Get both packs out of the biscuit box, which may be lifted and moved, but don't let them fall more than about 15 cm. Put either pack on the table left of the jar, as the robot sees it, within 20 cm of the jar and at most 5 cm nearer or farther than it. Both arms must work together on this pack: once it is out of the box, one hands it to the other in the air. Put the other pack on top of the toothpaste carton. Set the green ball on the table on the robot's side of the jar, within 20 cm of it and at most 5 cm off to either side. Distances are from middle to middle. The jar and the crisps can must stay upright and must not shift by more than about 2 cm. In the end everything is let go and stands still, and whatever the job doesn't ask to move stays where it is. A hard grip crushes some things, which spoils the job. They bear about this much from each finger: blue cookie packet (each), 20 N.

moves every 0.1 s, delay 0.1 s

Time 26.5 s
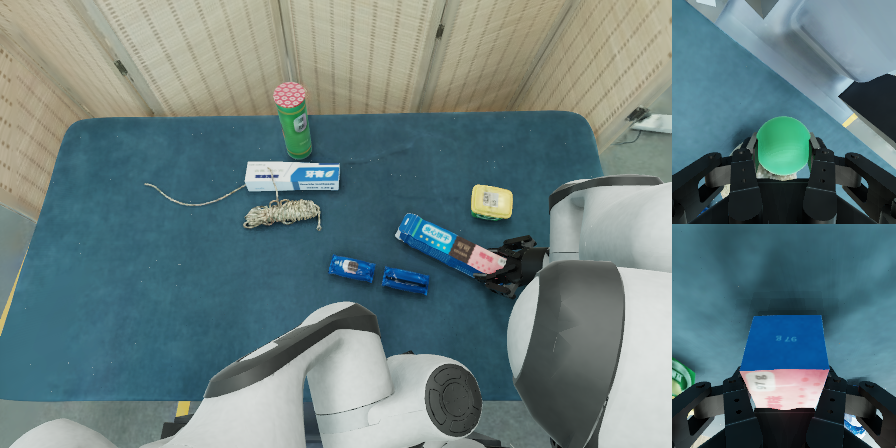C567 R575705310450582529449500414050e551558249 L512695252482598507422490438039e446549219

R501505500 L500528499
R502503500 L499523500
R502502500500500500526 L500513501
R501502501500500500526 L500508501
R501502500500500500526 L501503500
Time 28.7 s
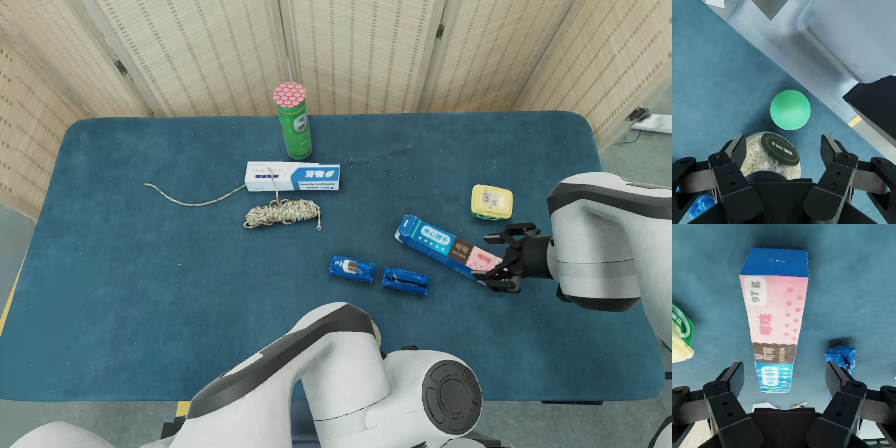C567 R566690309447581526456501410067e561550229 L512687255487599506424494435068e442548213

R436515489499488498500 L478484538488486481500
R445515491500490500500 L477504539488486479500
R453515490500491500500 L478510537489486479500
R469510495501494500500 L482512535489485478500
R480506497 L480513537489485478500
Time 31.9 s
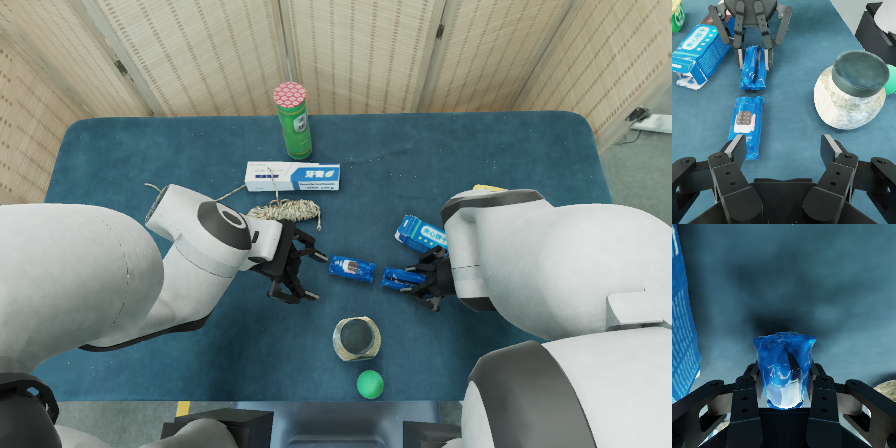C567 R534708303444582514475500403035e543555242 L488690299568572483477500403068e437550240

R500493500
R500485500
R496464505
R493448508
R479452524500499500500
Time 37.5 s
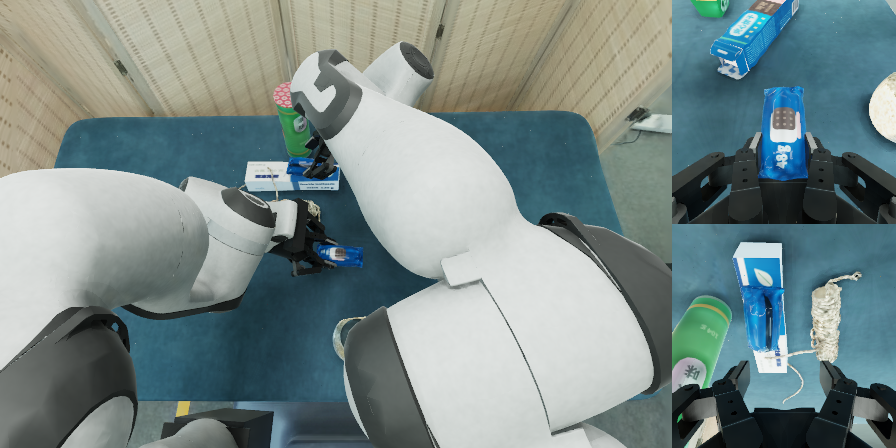C567 R482676359447585502498501400062e527567254 L493694314569572496495500400036e442554248

R508493443501482492500 L468479509500480500500
R510495444501482491500 L470481509500481500500
R508496450501485492500 L475485508501484499500
R507497457501487493500 L477488507501486499500
R505498471501491495500 L484491504500490499500
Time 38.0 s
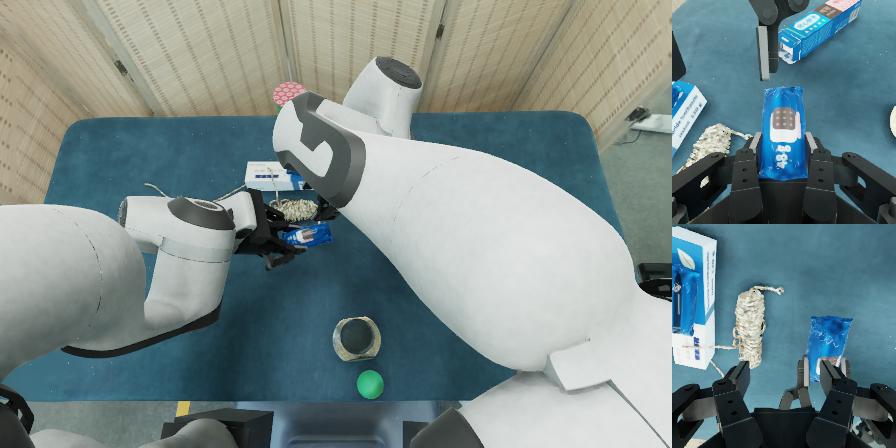C567 R484672332460591489528500404062e534556240 L477686320566572519527500404036e434550237

R504499482501494497500 L490492503500494499500
R502499494 L497495500
R502500497 L499497500
L501497499
L502497499
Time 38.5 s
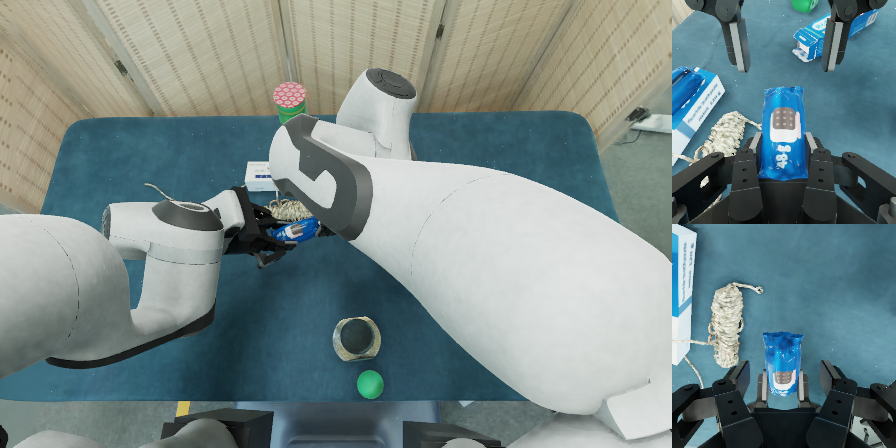C567 R486672326464593487535500406062e537554235 L473684321565572524535500406036e432549234

L502497499
L501497499
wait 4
R498505499
R496510499
R493519498
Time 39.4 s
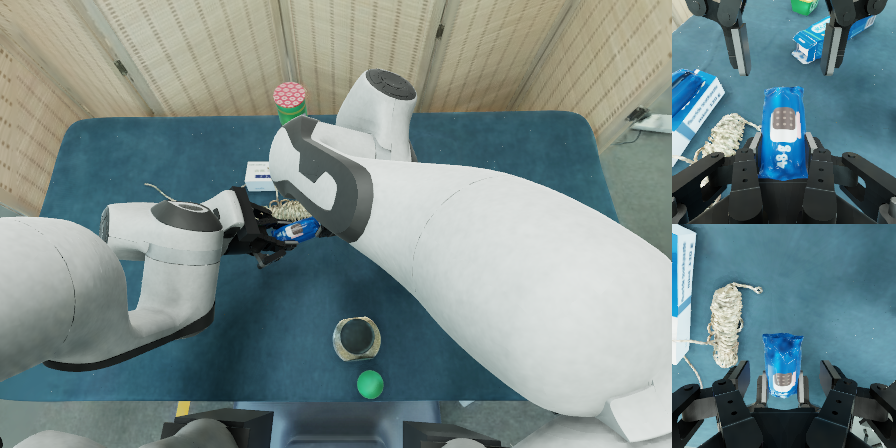C567 R485673325465593487535500406062e537554236 L473683321565572524535500406036e432549234

R491524498
R491523498
R493517499
R495510500
R497506501
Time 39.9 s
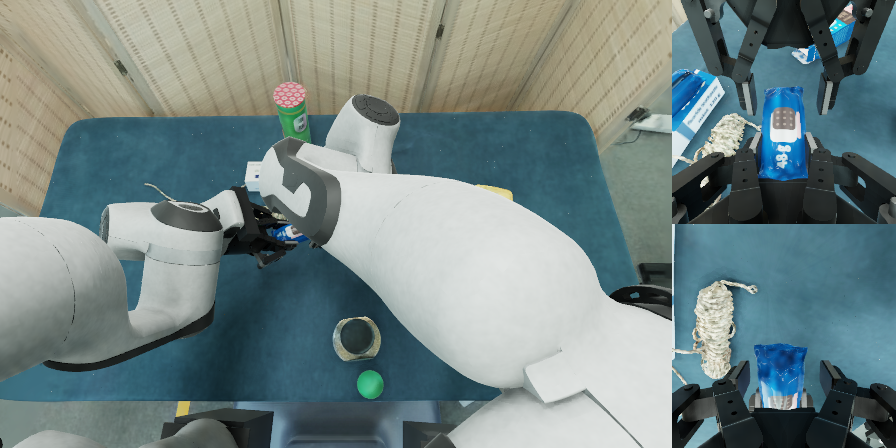C567 R482682324465593487535500406062e532556239 L473683321565572524535500406036e432549234

R498503501500500500473
R499501502500500500473
R500500502500500500477
R500501501500500500486
R500501500
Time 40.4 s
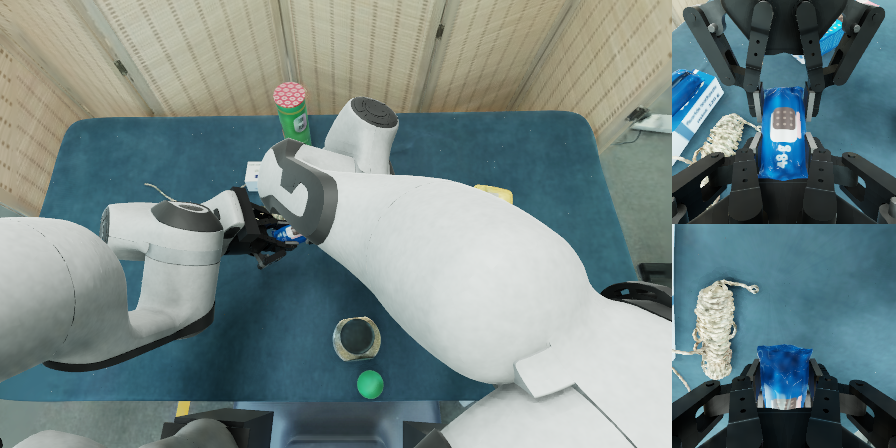C567 R481683324465593487535500406038e532557239 L473683320565572524534500406036e432549234

hold
hold
hold
L500500501500499500526
L500500501500499500526
L500500501500500500524
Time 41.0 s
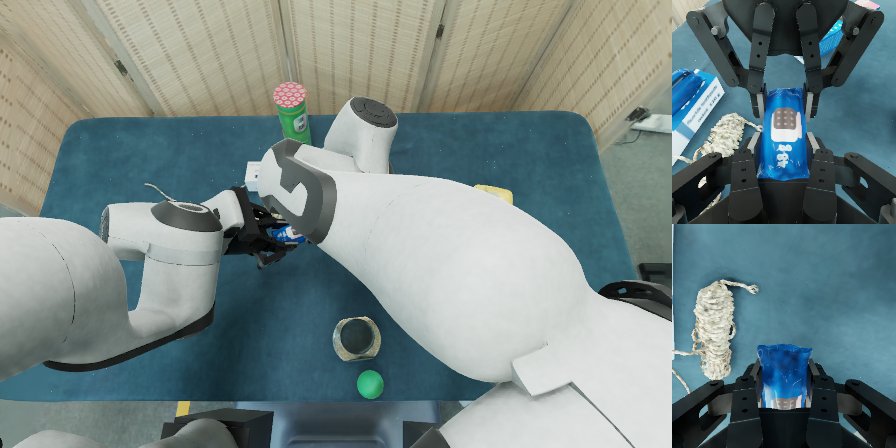C567 R481683324465593487535500406035e531557239 L473683321565572524535500406043e432549234

R499498500 L501501499500500501514
R499497501 L501501498500500500505
R499498500 L501501498
hold
hold
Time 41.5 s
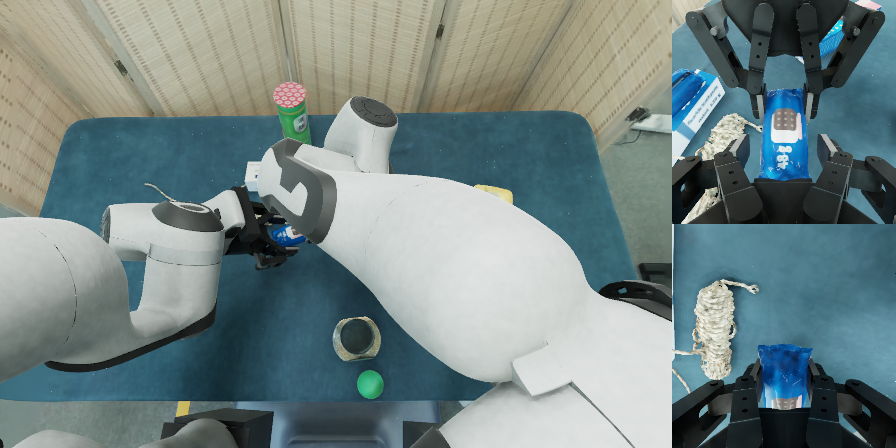C567 R481683324465593487535500406035e531557239 L473683321565572524535500406062e432549233

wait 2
L497497499
L493493498
R499502493 L485484494
R498504486 L480478491
R495511467500498500500 L478476490
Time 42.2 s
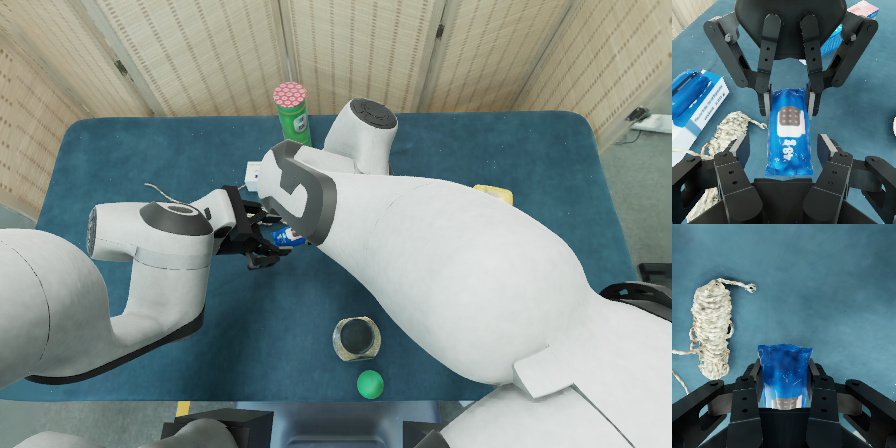C567 R481684322465593487535500406035e532556238 L469679320565572525535500406062e430548228

R493515454500496500500 L480478491
R491519443500496500500 L487486494
R491519442501497500500 L492491496
R491521442501496500500 L497497498
R492524443501496500500
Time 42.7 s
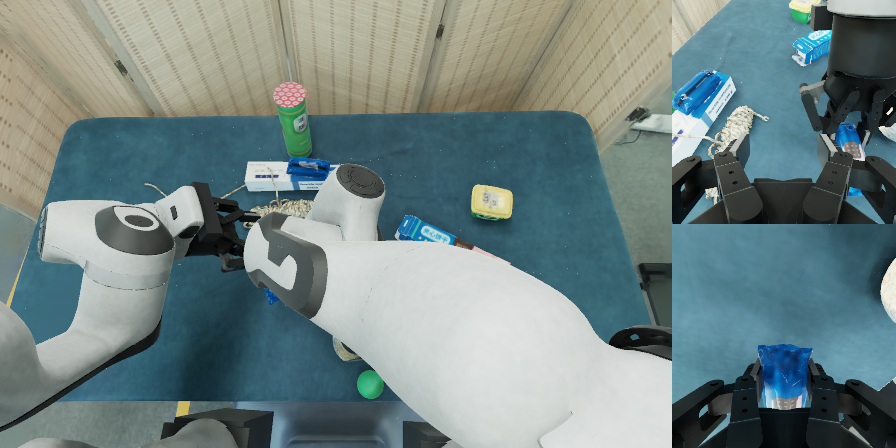C567 R476692296466593484541499409035e534553232 L462671317565571525535500406062e424547216

R493525457
R495524470501498501500
R497523487
R498522495
R498516501
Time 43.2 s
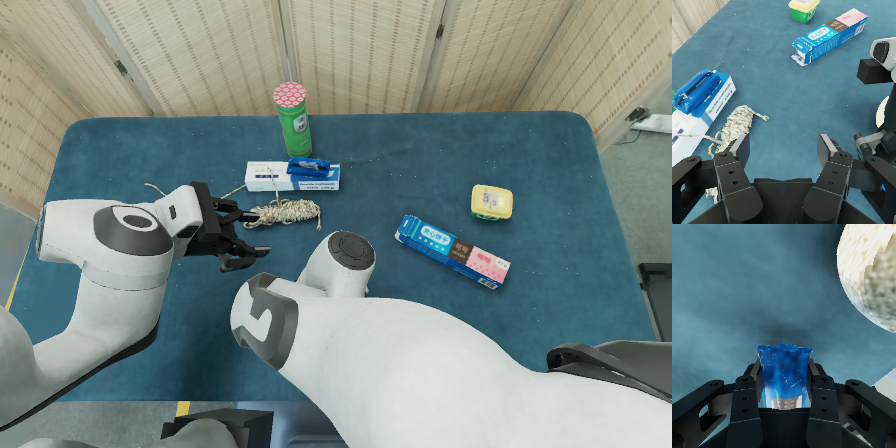C567 R474704278467593483545500411035e529554230 L462670317565572525535500406062e424547215

R498510502
R499504502
R499502501
R499501501500500500527
R499500501500500500527
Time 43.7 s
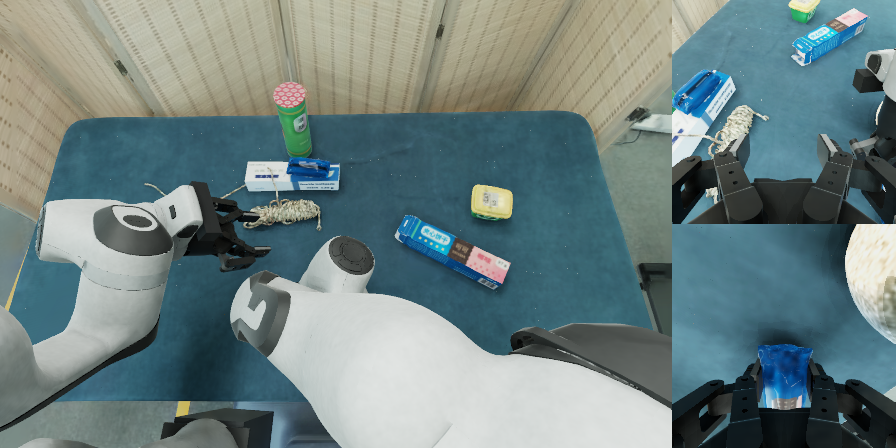C567 R474708278466593483545500411037e526556232 L462670317565572525535500406062e424547215

R499500502500500500523
R499500501500500500514
R500501501500500500506
hold
hold
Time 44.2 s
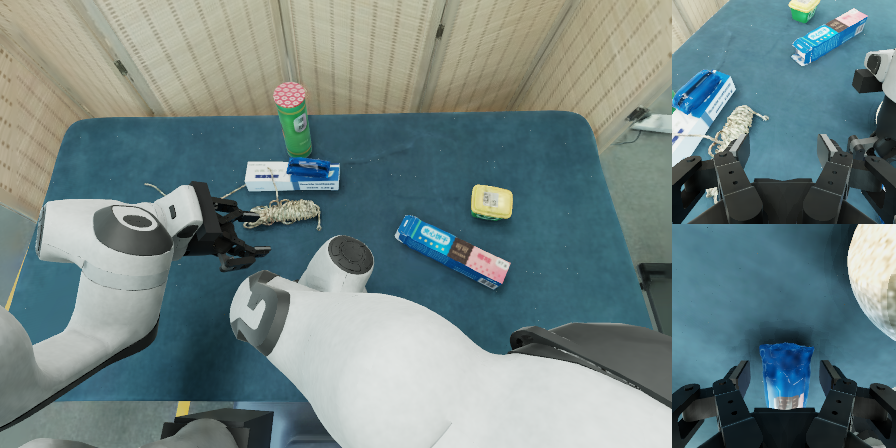C567 R474708279466593483545500411062e526556232 L462670317565572525535500406062e424547215

hold
hold
hold
R500491500
R500482500
R500462499
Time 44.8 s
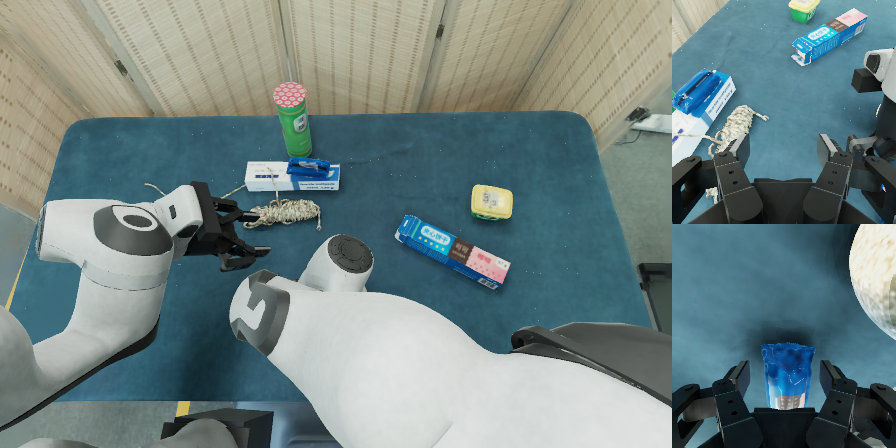C567 R473706279466593483545500411062e527555231 L462670317565572525535500406062e424547215

R501449497
R502456497
R503471497
R503493499
hold
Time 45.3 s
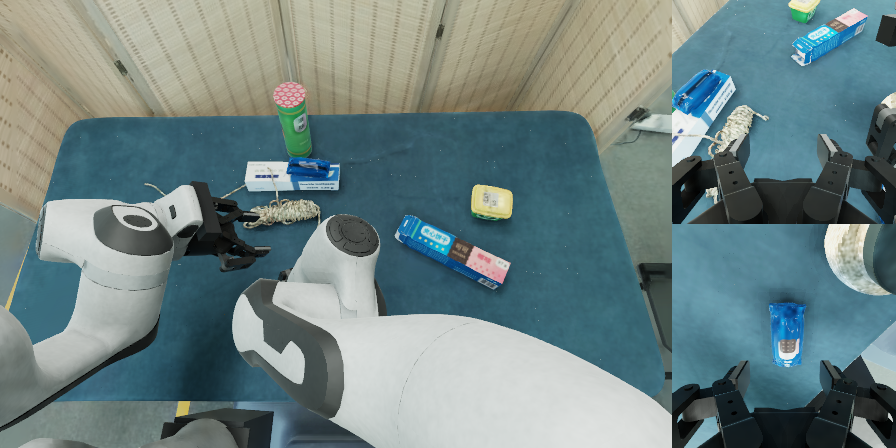C567 R473688279466593483545500411062e542549222 L462670317565572525535500406062e424547215

hold
hold
hold
hold
hold
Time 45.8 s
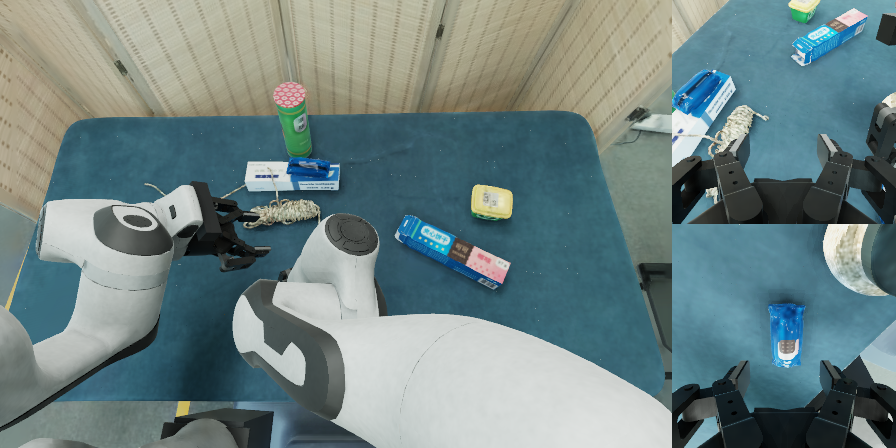C567 R474688279466593483545500411062e543549222 L462670317565572525535500406062e424547215

hold
hold
hold
hold
hold
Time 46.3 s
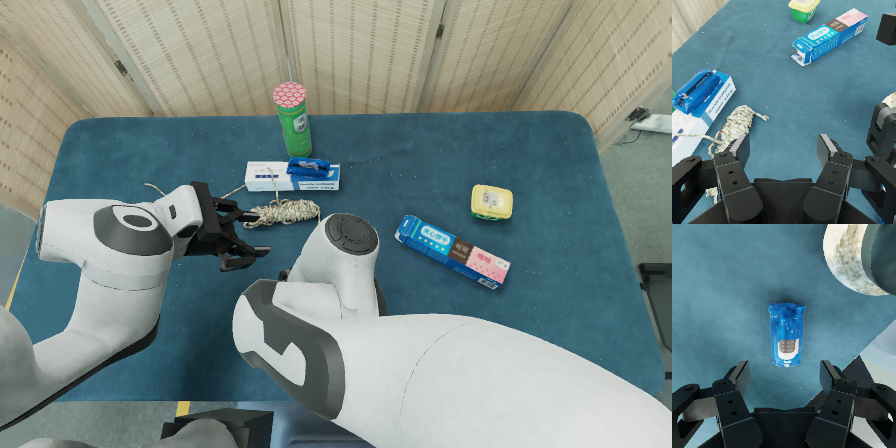C567 R474688279466593483545500411062e543549222 L462670317565572525535500406062e424547215

hold
hold
hold
hold
hold
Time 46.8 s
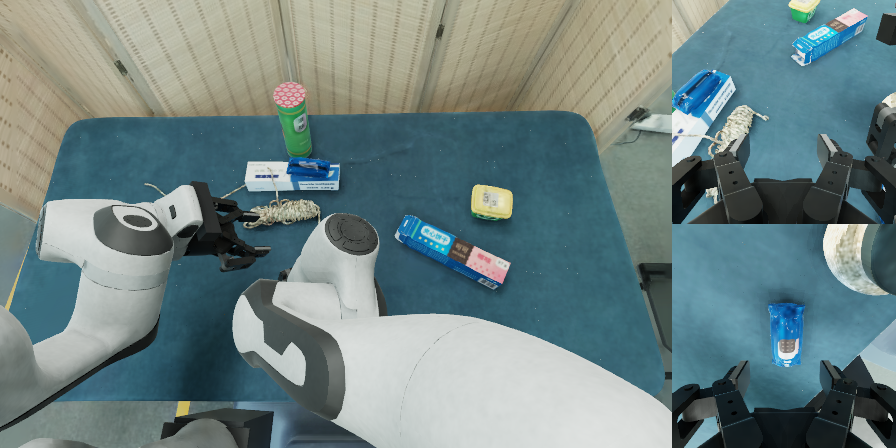C567 R473688279466593483545500411062e543549222 L462670317565572525535500406062e424547215

done
